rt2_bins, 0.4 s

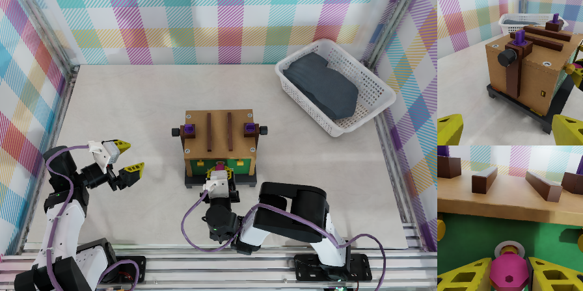R 248 -3 121, 100 -1 -2, 0 -99 15, 25. L 260 228 191, 59 -78 -20, -80 -60 0, 69. Camera -159 -6 967, 50 1 -87, -1 -100 -1

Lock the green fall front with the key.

0 128 128 128 150 128 128 255 128 128 128 128 128 128 66
